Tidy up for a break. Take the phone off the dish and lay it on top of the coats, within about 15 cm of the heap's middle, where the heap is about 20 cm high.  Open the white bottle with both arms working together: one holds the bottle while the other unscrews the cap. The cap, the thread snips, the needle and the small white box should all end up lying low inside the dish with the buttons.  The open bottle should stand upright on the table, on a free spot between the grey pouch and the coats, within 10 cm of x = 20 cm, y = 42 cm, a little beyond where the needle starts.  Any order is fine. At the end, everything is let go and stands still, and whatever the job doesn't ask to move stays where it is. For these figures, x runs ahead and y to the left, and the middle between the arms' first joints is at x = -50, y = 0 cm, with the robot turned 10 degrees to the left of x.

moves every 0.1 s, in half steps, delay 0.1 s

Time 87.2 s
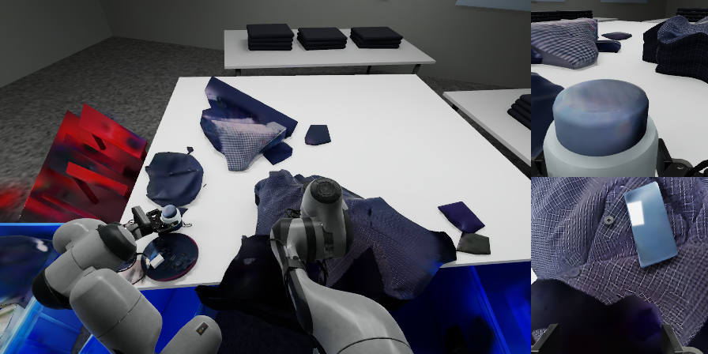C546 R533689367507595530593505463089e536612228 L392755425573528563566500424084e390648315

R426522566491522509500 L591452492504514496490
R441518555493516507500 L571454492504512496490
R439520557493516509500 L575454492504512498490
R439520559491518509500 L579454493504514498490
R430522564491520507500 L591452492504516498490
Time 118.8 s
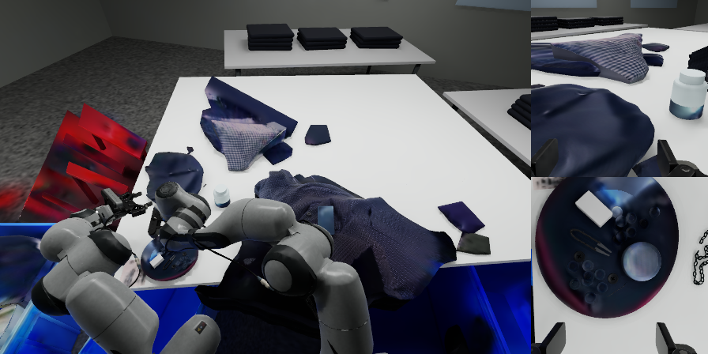C546 R412738382490599508493491599082e517639317 L358737439563526573576500435089e384656314

hold
hold
hold
hold
hold
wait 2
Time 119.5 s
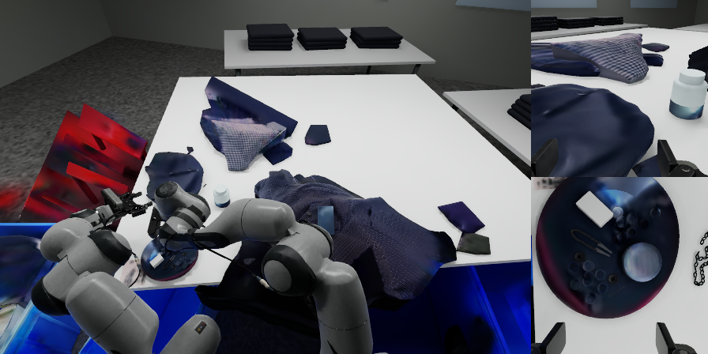C546 R412738382491599508493491599082e517640317 L358737439563526573576500434089e384656314

hold
hold
hold
hold
hold
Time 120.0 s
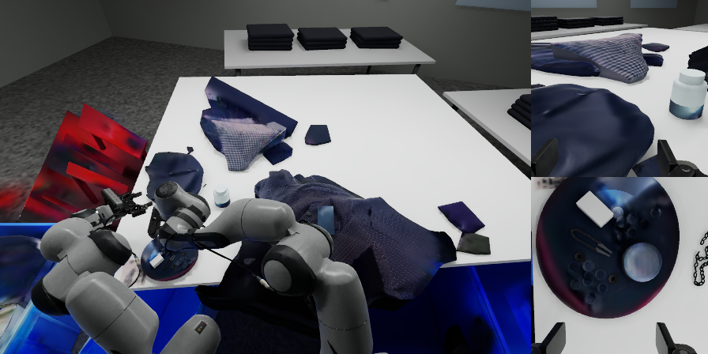C546 R412738382491599508492491599082e517640317 L358737439563526573576500435089e384656314

hold
hold
hold
hold
hold
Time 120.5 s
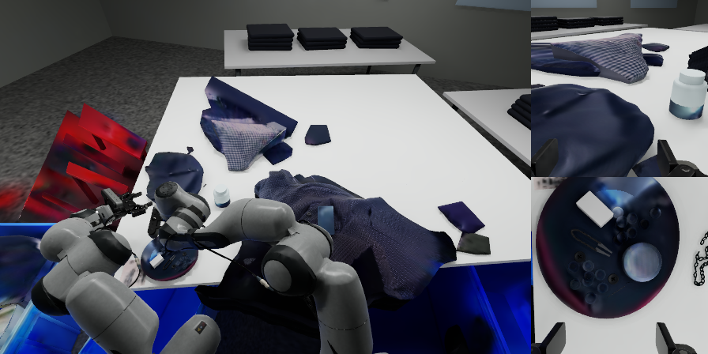C546 R412738382491599508492491599082e517640317 L358737439563526573576500434089e384656314

done
